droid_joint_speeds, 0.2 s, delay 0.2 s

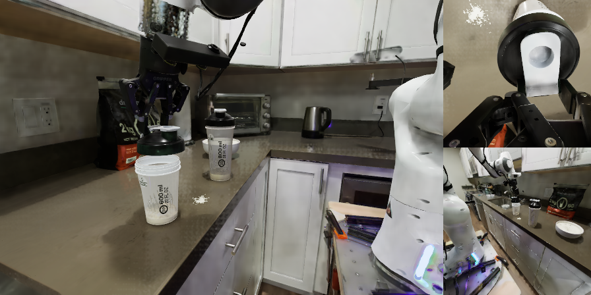R joints 7 -10 14 -131 -13 135 50, 526 163 201, 29 -10 -95, 34 94 1, 43. Camera 228 524 261, 36 -90 -23, -93 -37 0

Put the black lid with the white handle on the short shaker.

[0.00, 0.03, 0.00, -0.05, -0.04, 0.08, 0.04, 0.97]
